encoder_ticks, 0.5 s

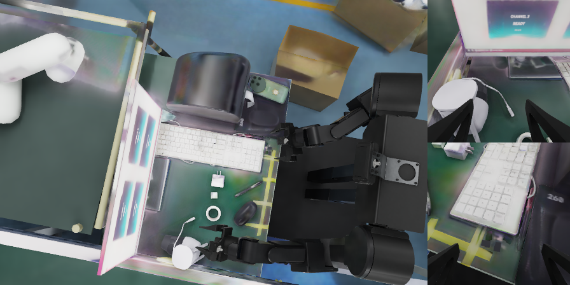R joints 23 19 39 -126 5 -23 53, 220 -87 61, 66 21 -72, 33 -94 2, 97. L joints 0 -9 10 118 13 -4 -55, 429 280 191, 91 1 -42, 1 -100 0, 62. Camera 424 126 1260, 2 -15 -99, -98 -19 1
2314,2263,2492,618,2107,1786,2655,97,2047,1943,2158,3394,2193,2006,1427,62

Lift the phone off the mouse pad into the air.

2390,2315,2417,574,2056,1714,2587,98,2047,1943,2158,3394,2193,2006,1427,62
